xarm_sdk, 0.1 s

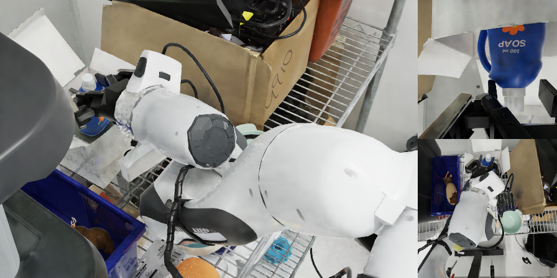R 921 -81 185, 90 -16 -41, 18 98 1, 50. Camera 352 328 872, 38 -50 -78, -80 -60 0
arm.set_servo_cartesian([921.4, -81.4, 185.1, 179.2, 65.8, 168.7])
arm.set_gripper_position(475)

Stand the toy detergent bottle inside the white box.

arm.set_servo_cartesian([923.3, -82.3, 193.7, 180.2, 67.1, 169.8])
arm.set_gripper_position(474)
